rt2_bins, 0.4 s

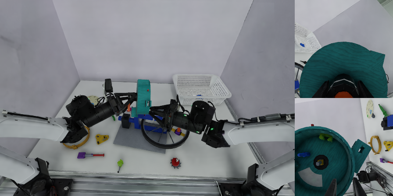R 218 -15 250, 41 91 -5, -15 1 -99, 25. L 245 68 299, 50 -85 19, -53 -12 84, 35. Camera -174 11 666, 75 0 -66, 2 -100 2

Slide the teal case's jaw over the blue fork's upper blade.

0 128 128 128 128 128 128 191 128 128 128 128 129 128 255
